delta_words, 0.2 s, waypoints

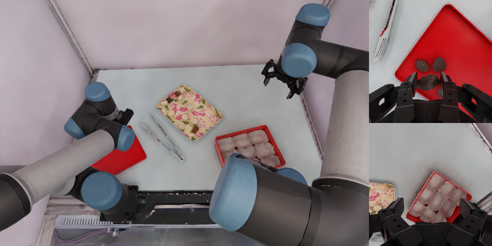R 310 648 516, -1 100 -3, 72 -1 -69, 85. L -321 866 473, -1 100 -1, -38 -1 -93, 34. Camera 960, -4 86 51, 100 4 0

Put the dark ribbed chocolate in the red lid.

R right 0 L left 51 down 15 near 53 ccw 3 close 34
